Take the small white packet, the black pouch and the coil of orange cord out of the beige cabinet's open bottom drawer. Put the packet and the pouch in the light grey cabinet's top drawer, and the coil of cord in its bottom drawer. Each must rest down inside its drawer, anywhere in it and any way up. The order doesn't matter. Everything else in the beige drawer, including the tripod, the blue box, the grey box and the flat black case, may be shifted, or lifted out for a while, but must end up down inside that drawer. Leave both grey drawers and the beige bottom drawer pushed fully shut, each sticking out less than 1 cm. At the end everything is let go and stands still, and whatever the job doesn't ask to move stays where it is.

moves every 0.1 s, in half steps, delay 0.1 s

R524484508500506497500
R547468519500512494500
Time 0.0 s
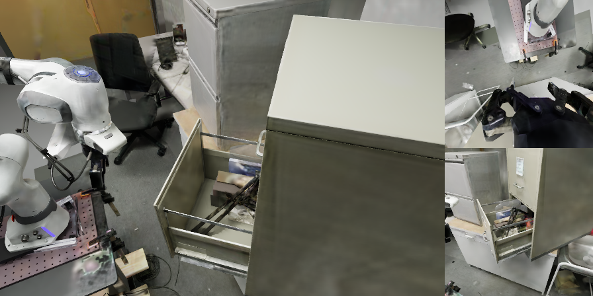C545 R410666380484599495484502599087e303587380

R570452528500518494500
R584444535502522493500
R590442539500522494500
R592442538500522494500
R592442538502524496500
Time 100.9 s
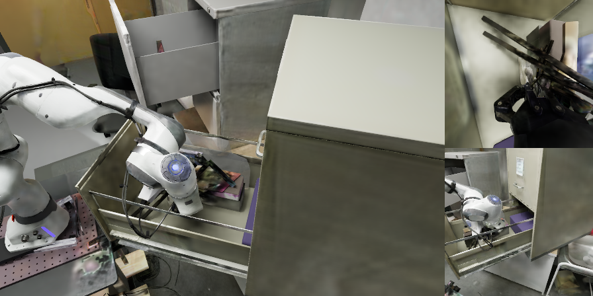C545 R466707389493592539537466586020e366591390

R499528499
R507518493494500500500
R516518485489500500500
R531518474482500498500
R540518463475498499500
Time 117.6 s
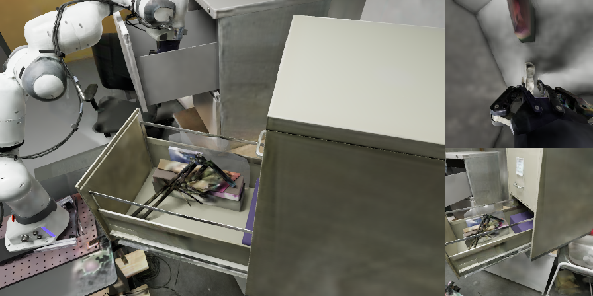C545 R440654501473596497596527501040e370602426

hold
hold
hold
hold
hold
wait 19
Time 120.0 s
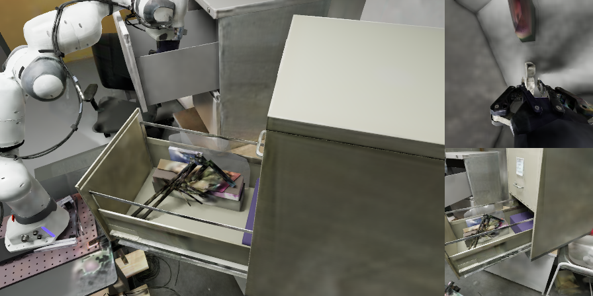C545 R439654500473596497596527501040e369602426

hold
R510462499504498499500
R520424498507496496500
R525390501512488484494
R532372508515482472494
R529368514514476462490
R526370514512474457495
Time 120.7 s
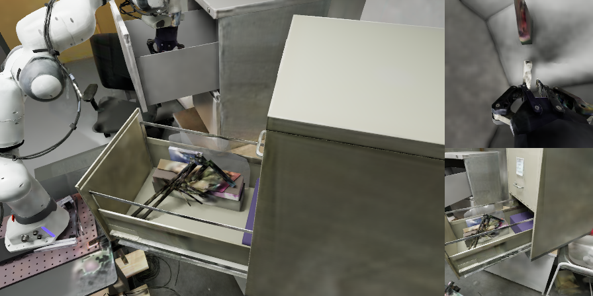C545 R443636500483598503598517509032e368600424

R525372515510472452491
R523374517509472451495
R515374511506472451488
R508372503503472451493
R493368490499472452484
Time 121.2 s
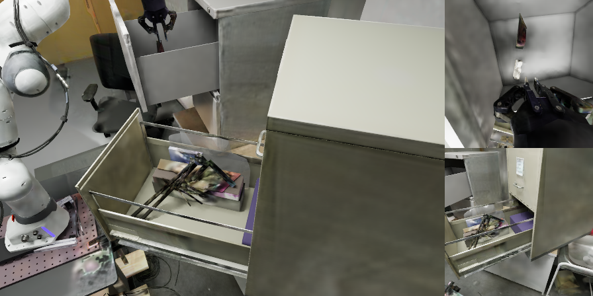C545 R445611501511599509596487526016e360594420

R477368478496470452490
R457386469492470453486
R441404462489472456494
R429436459487474460495
R425460457487474463500
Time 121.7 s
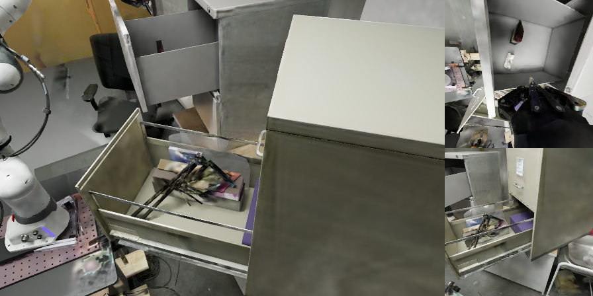C545 R437587496537592510582462542000e346587410

R423482454487474466500
R421496453487476466500
R420504451489476467500
R420508451489476467500
R421518450490474466500
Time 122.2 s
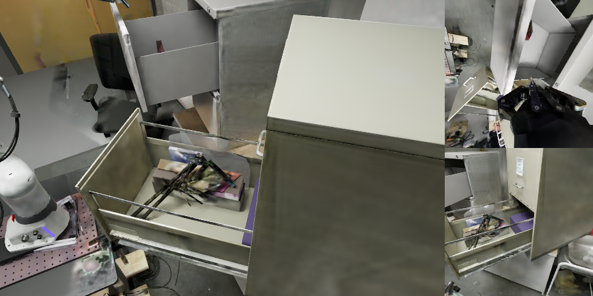C545 R420583490554584511566450556000e329583391

R424524450492472464500
R434546455493472466500
R445562458494472467500
R463580466498472472500
R478590474501474475500
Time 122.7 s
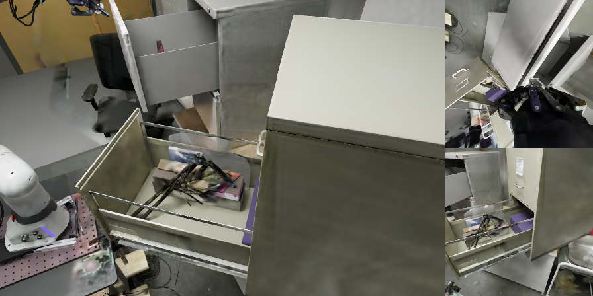C545 R407590483567572517545442568000e314586372

R489594480502476479500
R496594484505476482500
R505586490505478485500
R512578495506480486500
R525548504505484490500
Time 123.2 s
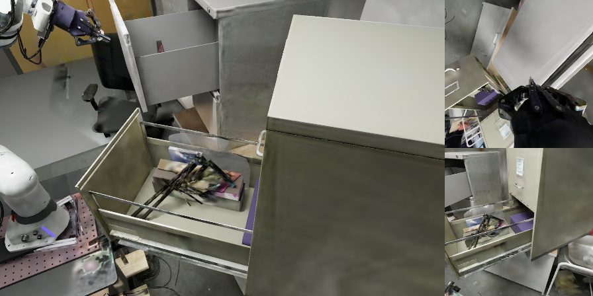C545 R405609481572564526529438573000e307592359

R538520514506490495500
R545496519504494496500
R549484523504496496500
R551480526
R555482528
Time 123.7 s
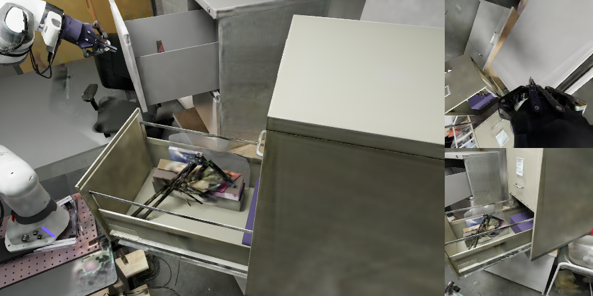C545 R409614481572562530525436573000e307592357

R560480529
R564476531
R582474539502500496500
R599472545503500494500
R617472553502500493500
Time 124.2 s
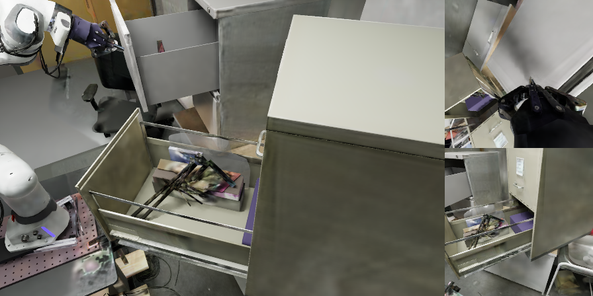C545 R415615483572562530525435572000e309590362

R631472559503500492500
R639472562502500490500
R643472564502500490500
R643472564502500490500
R643470564502500490500
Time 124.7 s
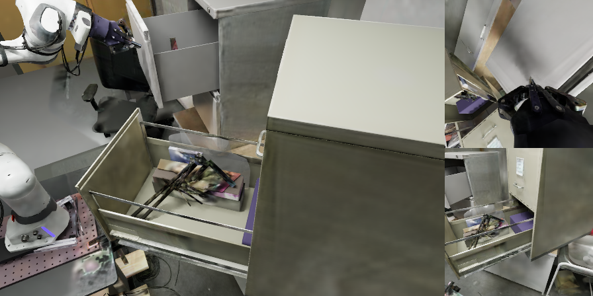C545 R431615490574560531524434571000e316585372

R643470564502498490500
R642470565502498490500
R642470565502498490500
R642470565502500490500
R642470565503500489500
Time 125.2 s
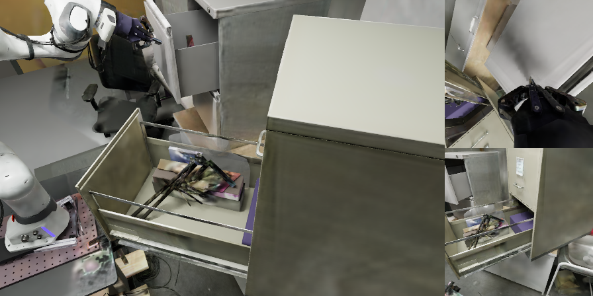C545 R447615497575559531523433571000e326583385

R642470565502498487500
R640470564502498487500
R638470564502498487500
R628470559502498487500
R618470554503498489500
